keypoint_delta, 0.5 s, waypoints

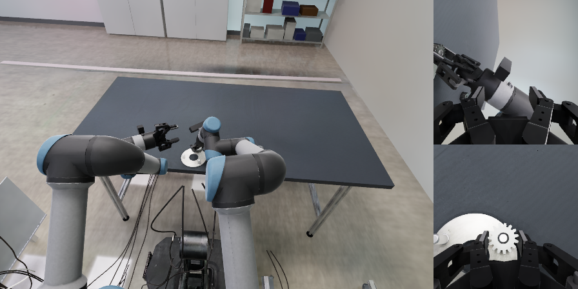R -73 912 868, -26 90 35, 81 0 59, 40. L -172 738 793, 87 8 49, -1 -98 17, 62. Camera 947, 2 71 70, 100 -3 0

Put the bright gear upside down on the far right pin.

R500500500481500489517500515 L500500500500496501500504499
